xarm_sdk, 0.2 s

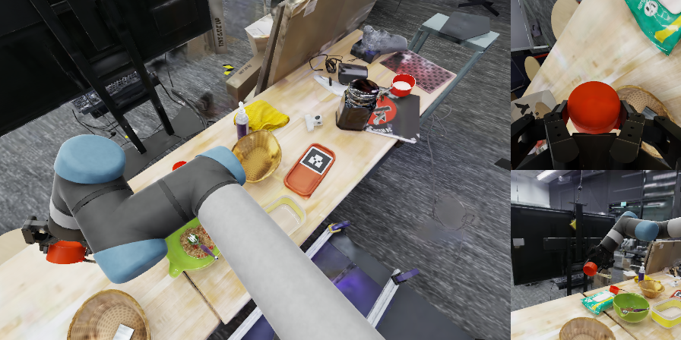R 523 122 282, 34 50 -79, -64 -49 -59, 58. Camera 146 2 771, 29 -42 -86, -83 -56 0
arm.set_servo_cartesian([522.8, 122.3, 282.3, -143.4, 8.9, -46.0])
arm.set_gripper_position(577)

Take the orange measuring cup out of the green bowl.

arm.set_servo_cartesian([592.6, 192.0, 214.1, -140.8, 21.3, -45.4])
arm.set_gripper_position(177)
